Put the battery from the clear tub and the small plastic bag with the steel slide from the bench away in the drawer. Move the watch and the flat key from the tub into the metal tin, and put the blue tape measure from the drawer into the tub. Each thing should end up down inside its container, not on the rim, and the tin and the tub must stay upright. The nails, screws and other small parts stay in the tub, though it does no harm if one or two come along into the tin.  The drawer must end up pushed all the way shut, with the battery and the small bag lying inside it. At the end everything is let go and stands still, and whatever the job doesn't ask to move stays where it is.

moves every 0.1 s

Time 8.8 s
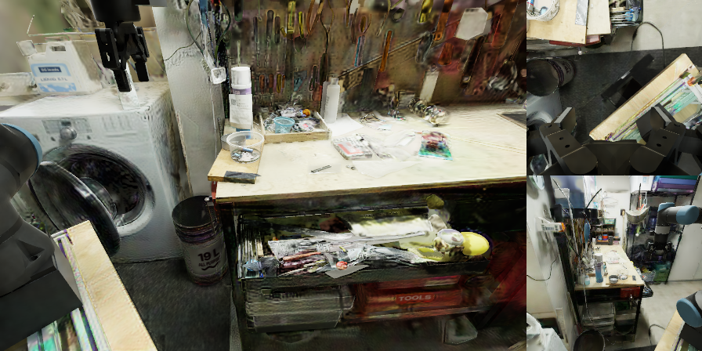C533 R438529382498600498501498400085

R505501503
R517503511500503500500
R534507523500507500500
R550513536500510499500
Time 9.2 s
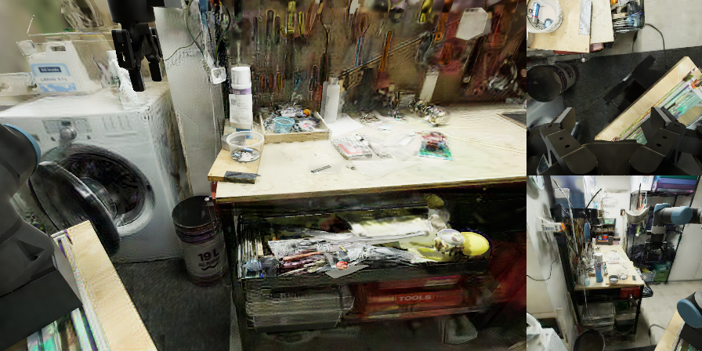C533 R446530387498600499496499400085

R562522547500512499500
R567532557500513499500
R567543563501515500500
R561552566501514500500
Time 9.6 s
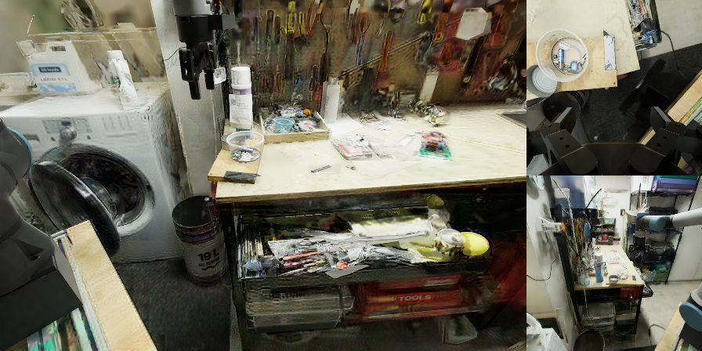C533 R470542408500600500479499402085

R553556564501513500500
R541555558500511500500
R529547546500509500500
R516533529500506500500
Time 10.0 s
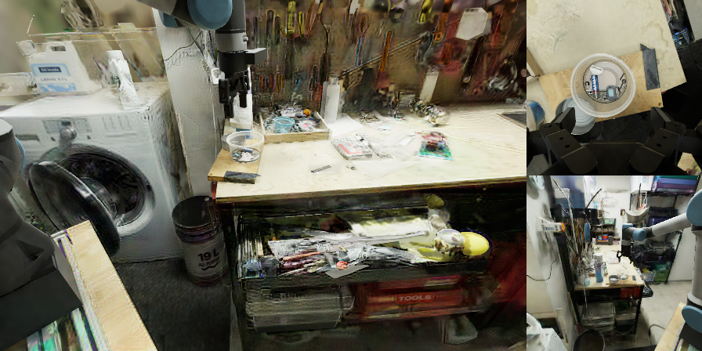C533 R485560427500600500466500406085

R507516513
R501505503
R499501501
R498502500
R498502500
R499502500
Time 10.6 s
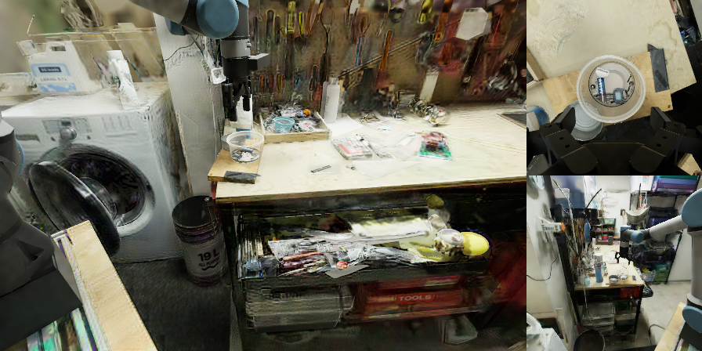C533 R486562429500600500465500406085

hold
hold
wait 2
R500505500502499499460
R501510501505498499460
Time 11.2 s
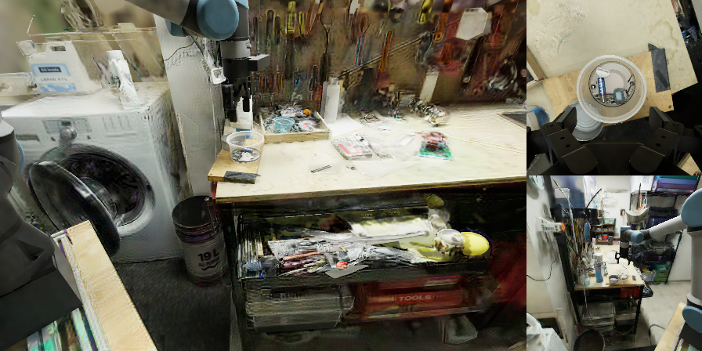C533 R486563429501600501465502406074

R502512501506497498460
R503510501506498498460
R503509500505498498473
R503508499505498499483
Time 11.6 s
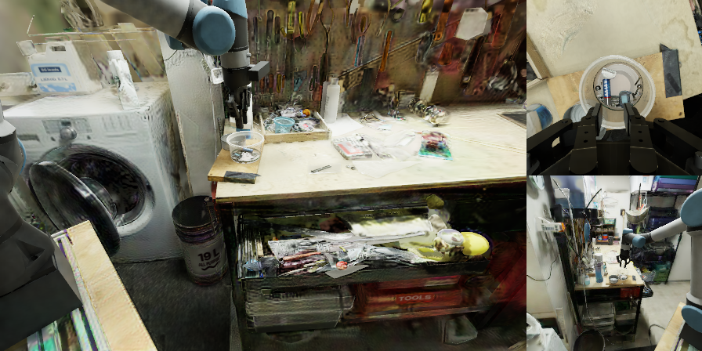C533 R486567430502600509468509406024

R503505499504498499500
R502505499504499499500
R502505499503499498500
R502506499503499499500
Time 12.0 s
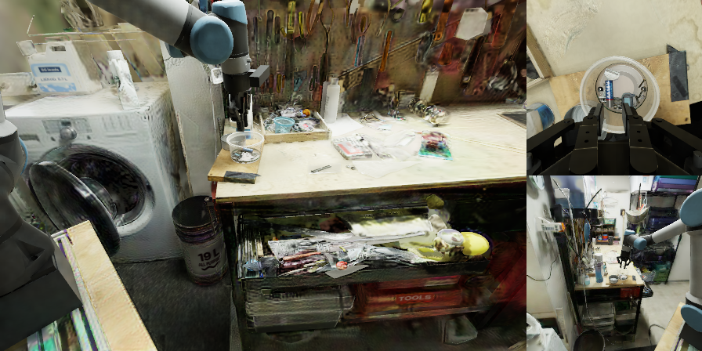C533 R487570430503599513470513405023

R503504499503499499500
R502504499503500499500
R502504499503500499500
R502504499
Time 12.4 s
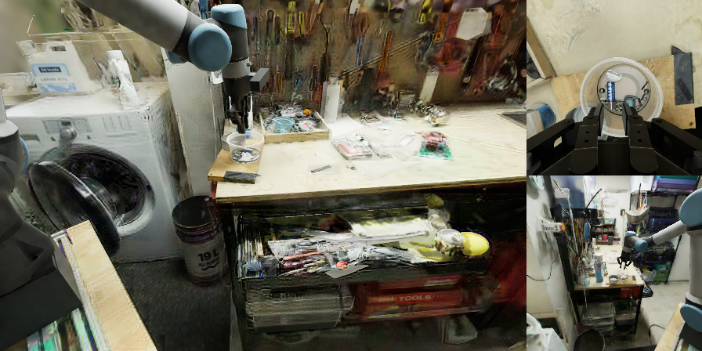C533 R487571430504599516471517406023

R502503499502499499500
R501503498
R501503498502499499500
R502502499
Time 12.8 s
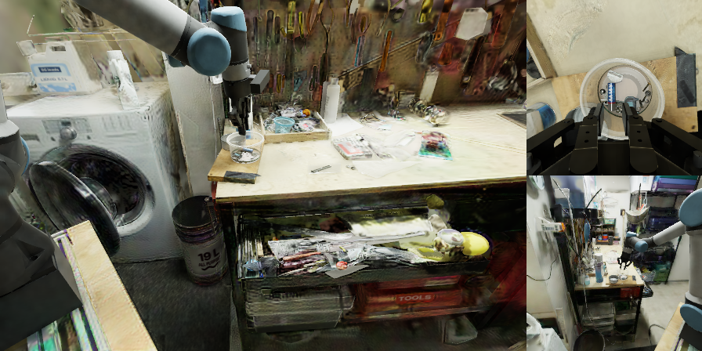C533 R488572430505598518472519406023

R502502499502499499500
R502502499
R502502499502500499500
R502502499
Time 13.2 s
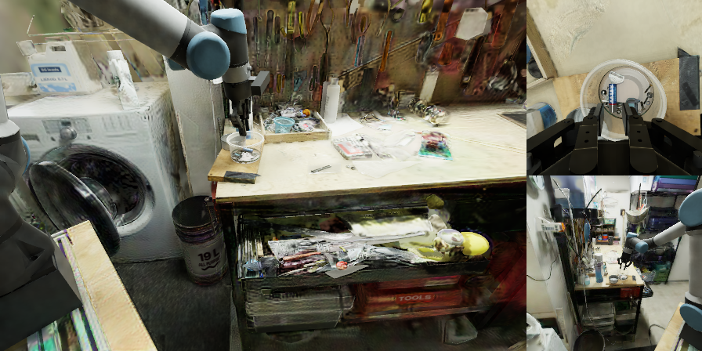C533 R488573430505598520473521406023

R501503499502500500500
R501503499
R502503499502499499500
R502503498
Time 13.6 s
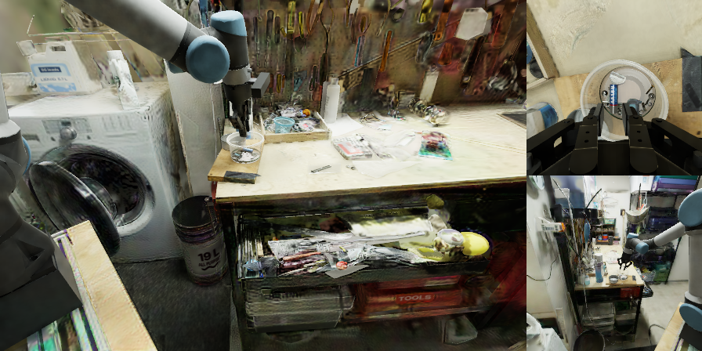C533 R488574430505597522474522406023

R501502498
hold
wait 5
R502516504500500501500
R504546511500501502500
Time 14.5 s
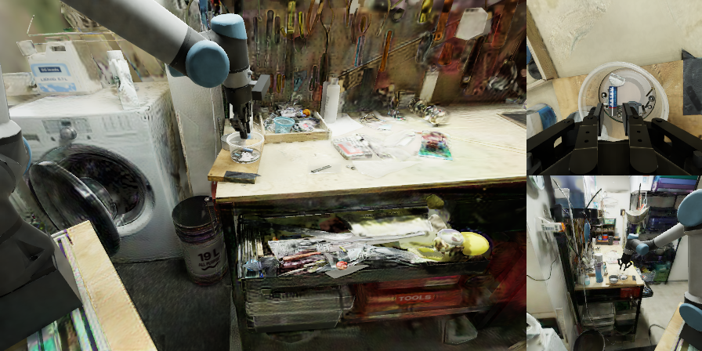C533 R489578431505597523474523406023

R503560514501502502500
R500540509
R498513503
R499501501
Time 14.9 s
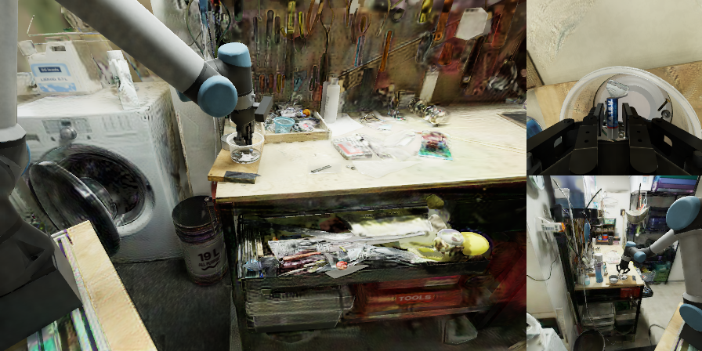C533 R489590433505597523472524407023

hold
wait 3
R500500501499500501477
R500500500499500501477
R500500500500500500480
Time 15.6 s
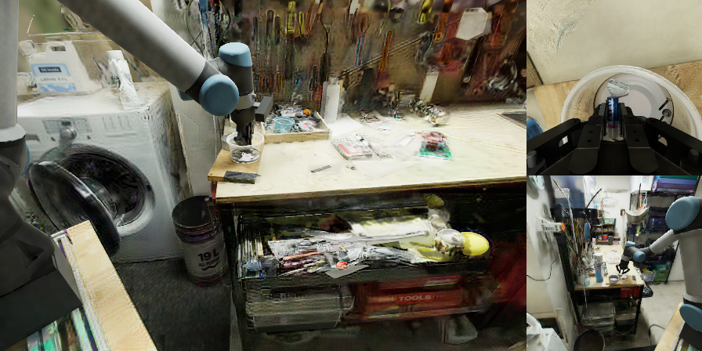C533 R489590434504597523472523407013

R500500500500500500487
R500500500500500500487
R500500499500500500487
hold
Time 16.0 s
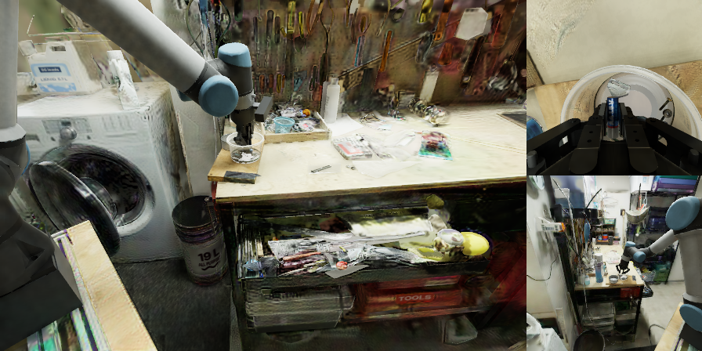C533 R489590434504597523472523407013

hold
hold
hold
R500494498
R499488497
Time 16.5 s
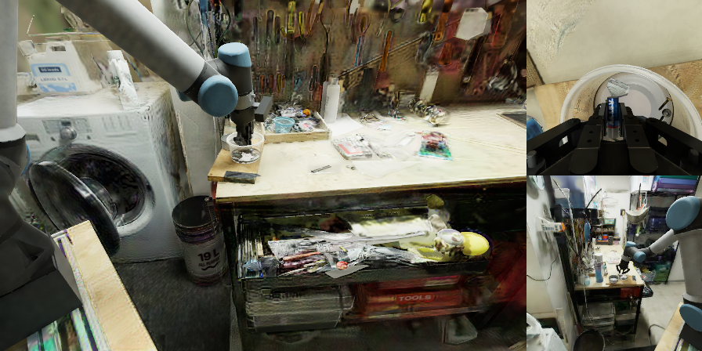C533 R489590434504597523472523407013

R499470493
R499456490
R500445487
R500444488
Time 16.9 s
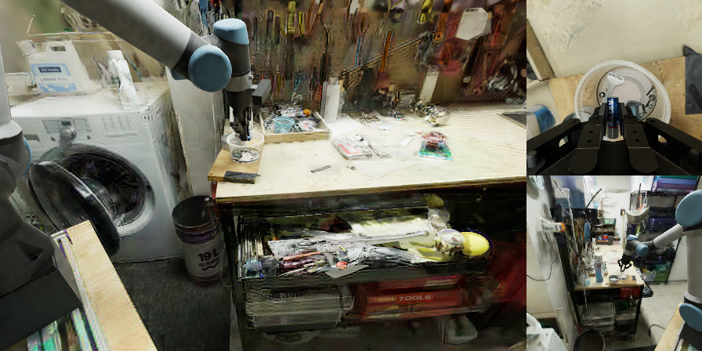C533 R488575430504597523472523407013

R501463492
R501482497
R501497500
R501497500
R501498500
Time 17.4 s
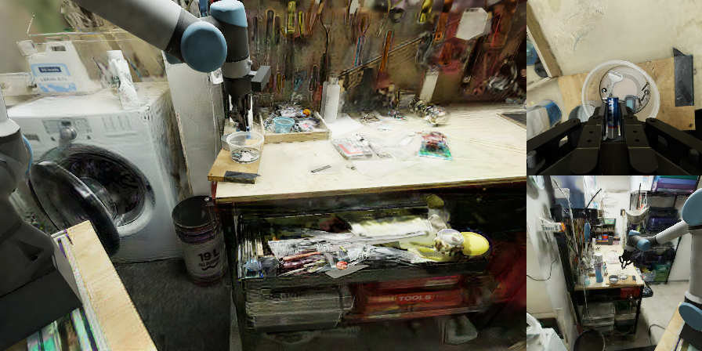C533 R488569428504597523472523407013

R501498500
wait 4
R504502496499499500490
R515507483497497499490
R530515465495494498490
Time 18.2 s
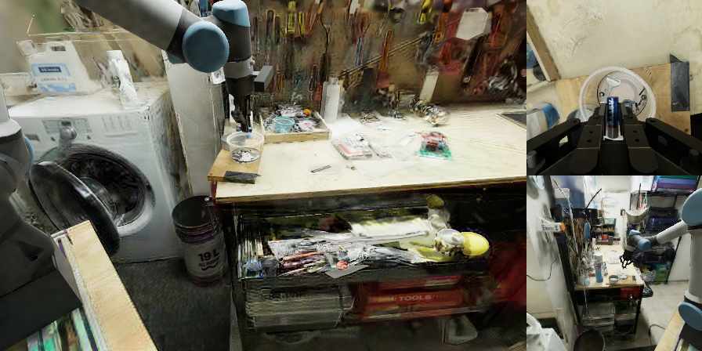C533 R491570425504598521475522406013

R543524445493491498490
R550530429492489498490
R551534417490487499490
R548536410490487500490
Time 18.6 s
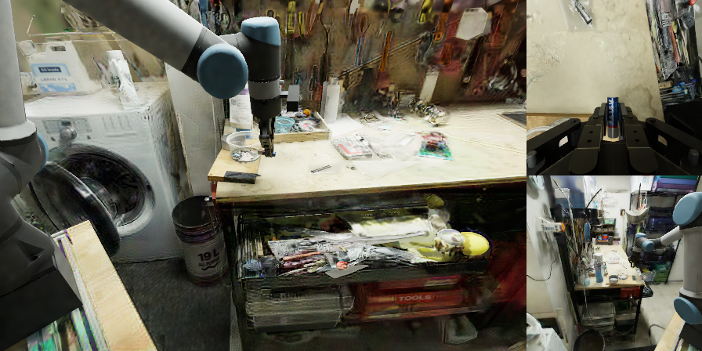C533 R508579399505599512489513401013

R542536408490486501490
R534533411491487502490
R525529421493488503490
R517523437495491503490
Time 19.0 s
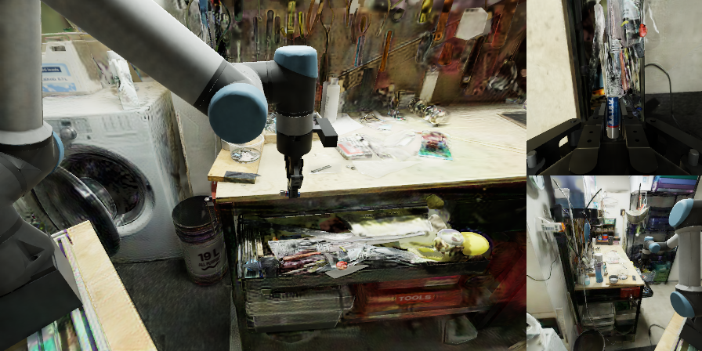C533 R520590369501600503504502400013

R509517460497494502490
R504509482498498501490
R501505496
R499503499
